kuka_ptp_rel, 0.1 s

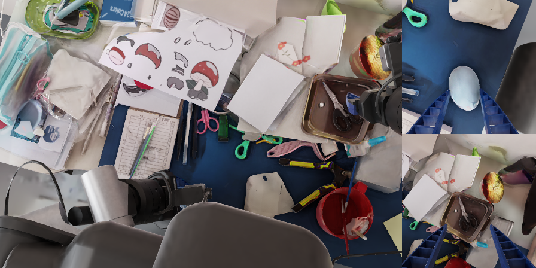R joints -72 -82 71 -114 103 -54 121, 437 -231 229, 38 17 -91, 42 -91 0, 73. L joints 8 42 -46 -127 -159 -56 -75, 164 64 17, 20 -45 -87, -91 -42 1, 48. Camera 118 18 1152, 17 5 -98, 26 -96 0

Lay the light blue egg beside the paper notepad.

L: GRIP(39.3)
